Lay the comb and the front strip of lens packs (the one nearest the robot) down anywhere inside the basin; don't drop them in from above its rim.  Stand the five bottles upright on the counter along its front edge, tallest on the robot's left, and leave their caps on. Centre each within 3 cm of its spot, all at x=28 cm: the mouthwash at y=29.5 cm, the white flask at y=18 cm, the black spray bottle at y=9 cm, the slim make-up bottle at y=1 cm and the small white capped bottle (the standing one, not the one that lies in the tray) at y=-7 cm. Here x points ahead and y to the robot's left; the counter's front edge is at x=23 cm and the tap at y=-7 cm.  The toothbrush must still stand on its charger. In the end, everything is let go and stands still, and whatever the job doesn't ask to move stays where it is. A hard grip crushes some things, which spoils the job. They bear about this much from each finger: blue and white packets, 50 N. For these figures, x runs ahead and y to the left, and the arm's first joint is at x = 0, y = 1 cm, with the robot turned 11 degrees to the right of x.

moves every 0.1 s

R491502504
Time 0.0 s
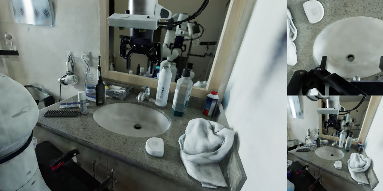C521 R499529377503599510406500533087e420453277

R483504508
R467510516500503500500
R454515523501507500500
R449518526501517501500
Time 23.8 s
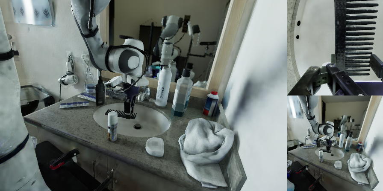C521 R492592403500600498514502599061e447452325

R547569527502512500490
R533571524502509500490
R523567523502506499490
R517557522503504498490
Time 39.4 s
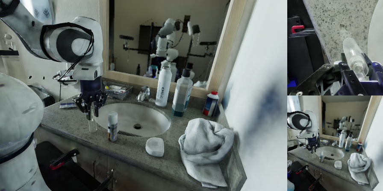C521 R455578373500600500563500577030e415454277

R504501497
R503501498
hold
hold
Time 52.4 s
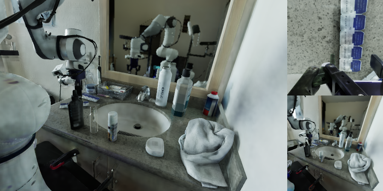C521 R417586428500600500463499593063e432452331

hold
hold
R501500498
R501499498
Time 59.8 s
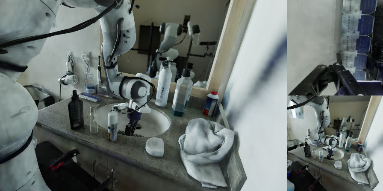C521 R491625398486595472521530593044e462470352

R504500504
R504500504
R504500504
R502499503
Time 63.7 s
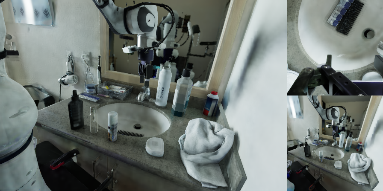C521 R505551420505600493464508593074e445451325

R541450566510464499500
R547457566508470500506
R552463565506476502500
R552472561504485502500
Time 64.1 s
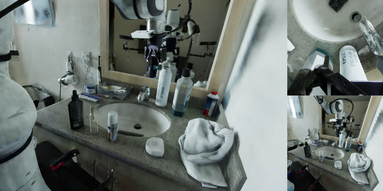C521 R518534435508600503440503580080e449454331

R551479558502491503500
R544486553501494503500
R539490548501496503500
R531495541501496503500
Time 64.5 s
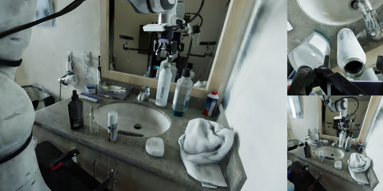C521 R529526445508600503437502577080e457461342

R524499535501497502500
R516503528502497502500
R510505523502497502500
R506507518502497502500
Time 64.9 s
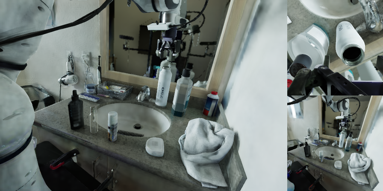C521 R533525450507600503437502578080e462467348

R504507515502497502500
R503507513502497502500
R503507512501497501500
R503507510501497501500
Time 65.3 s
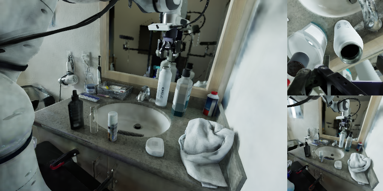C521 R534525452506600504436501577080e463468349

R502506508
R501503505
R500500503
R499498500
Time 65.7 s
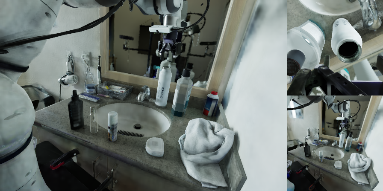C521 R534527454505600505434500575080e464470351

R499498499
R499498498
R499499497
R499500497
R499500498
R498500498
R498500498
R498500498
R498500498
R498500498
R498500498
R498500498
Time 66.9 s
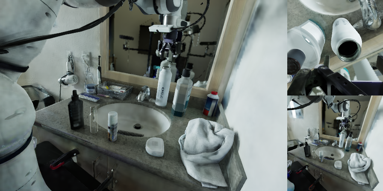C521 R534526454506600505434500575080e464470351

R499500498
hold
hold
hold
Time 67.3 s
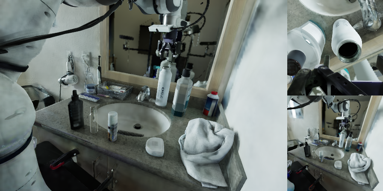C521 R534526453505600504434500575080e463470351

hold
hold
hold
R502509501
R503517501
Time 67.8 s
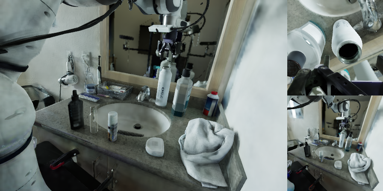C521 R534527453505600504434500575080e463469351

R504524501
R504527502
R504524502
R504520502
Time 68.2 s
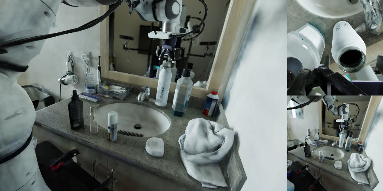C521 R534535453505600503434501575080e463469351

R504514502
R504511502
R504507502
R503504502
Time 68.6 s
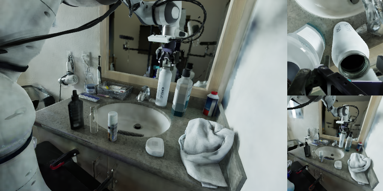C521 R534538453505600503434501575080e463469351

R503501502502500499460
R503499502502500499460
R503499502501500499460
R503499502501500499460
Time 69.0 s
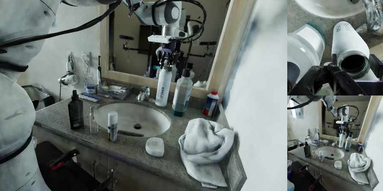C521 R534538453505600504434500575053e463469350

R503500502501500499460
R503500501501500499460
R502500501501500499460
R501500501500500500460
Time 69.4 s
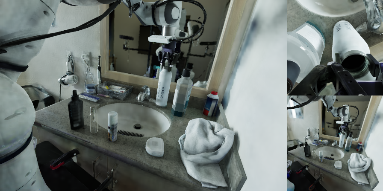C521 R534538453506600505434500575048e463469350

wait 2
R501490501
R500480501
R496470492
R490463482
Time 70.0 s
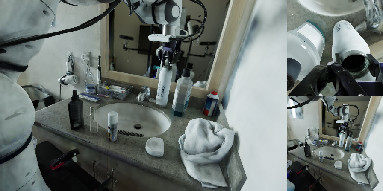C521 R534536453506600505434500576048e462468349

R479465462
R469470444
R457480426
R449487416
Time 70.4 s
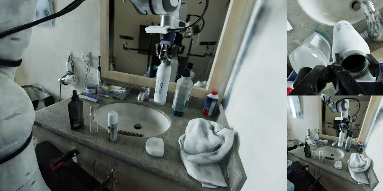C521 R528528440505600504435501576048e456459338

R437492419
R428495423
R417497436
R410497448
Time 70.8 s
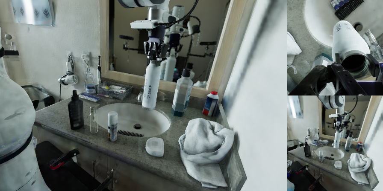C521 R510527419504600502434501575048e441449318

R405497462
R404497472503501498490
R405496481503501498490
R407495486503501498490
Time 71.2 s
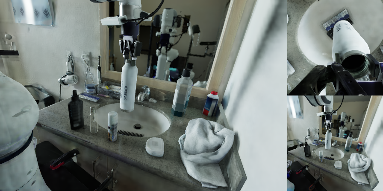C521 R482528411504600503434501575048e428448301

R408495489502501498490
R410494491502501498490
R411494489
R412494486
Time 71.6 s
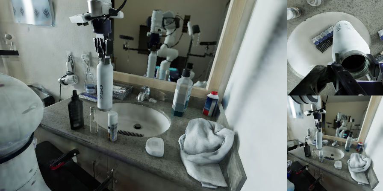C521 R454528408505600504433500575048e420450289

R414494480
R417494474
R429494467
R439494461
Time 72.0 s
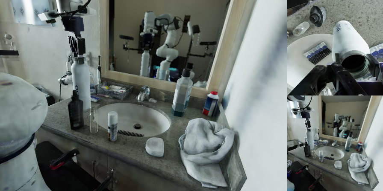C521 R430529401505600505433500574048e416453278

R454496460
R464498461
R473502466
R478505471
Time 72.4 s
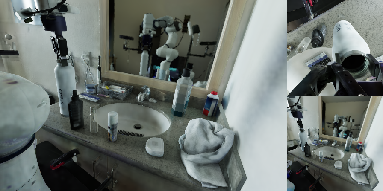C521 R420531391505600505434500575048e414459267

R483507479
R486509485
R490508492
R492507497
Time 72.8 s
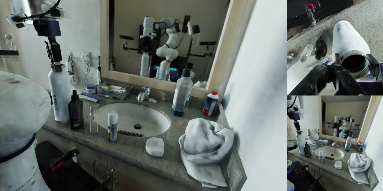C521 R417536386506600504434501575048e413461263

R493505501
R493503503
R493501503
R493500503
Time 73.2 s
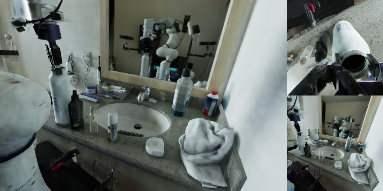C521 R418538385506600504434501575048e413462262

R493500502
R493500502
R493500502
R493500502
R493500502
R493500502
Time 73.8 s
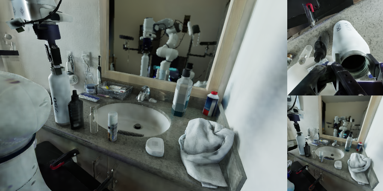C521 R417538386506600505434500575048e413462262

R495500501
R496500501
R498500501
hold
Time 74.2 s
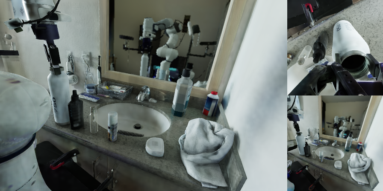C521 R416538386506600505434500575048e413462262

hold
hold
R499500500499500501532
R499500500499500501532
R499490500499500501532
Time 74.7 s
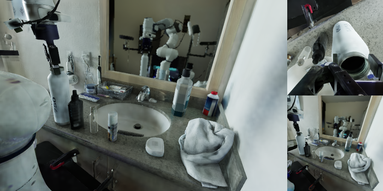C521 R415538386506600505434500575059e413462262

R501479500500500500525
R509468503500500500516
R519460504499501500506
R542463509
